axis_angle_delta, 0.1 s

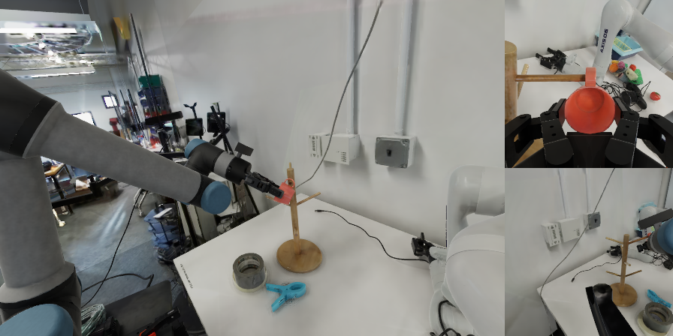R 549 -6 318, 48 -75 -46, -66 -65 36, 54. Camera 224 -415 576, 49 81 -32, 82 -56 -15

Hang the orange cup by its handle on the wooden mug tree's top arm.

position: 0.6 0.5 -0.4; rotation: 0.12 0.68 0.72 0.1; gripper: 1.4
